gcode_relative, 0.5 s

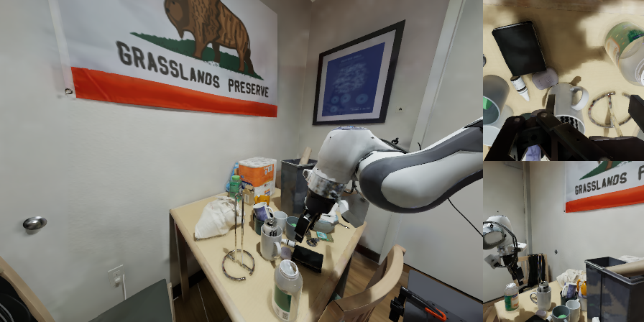R 441 166 207, 21 1 -98, -9 100 0, 79. Camera 259 574 533, 77 -60 -21, -62 -79 1

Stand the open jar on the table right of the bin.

G91 G1 X-14.8 Y43.2 Z-1.0 A0.0 B-1.0 C2.5 S78.2
